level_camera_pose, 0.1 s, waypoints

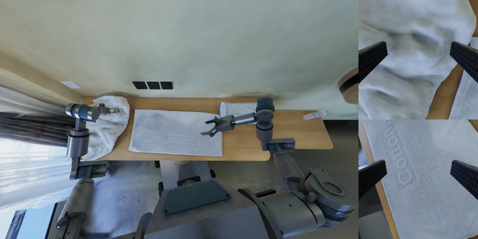R 170 717 153, -57 82 1, 44 30 85, 93. L -520 763 293, -14 94 32, 97 7 21, 93. Camera 874, 0 96 29, 100 0 0
R543679288443582501544530585093 L370691323486594532597507521093

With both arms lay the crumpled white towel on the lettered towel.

R543679289443582502545529585093 L370692323487594532597507521093
